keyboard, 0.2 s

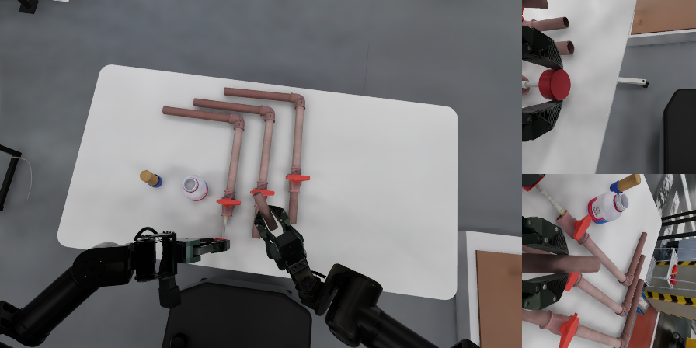R 14 853 77, -37 57 73, 89 0 45, 25. L -110 935 -4, 59 79 14, -80 59 6, 42. Camera 964, 0 98 21, 100 0 0

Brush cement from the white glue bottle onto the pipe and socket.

R> x25 L> d3 r1 s3 k4 x42
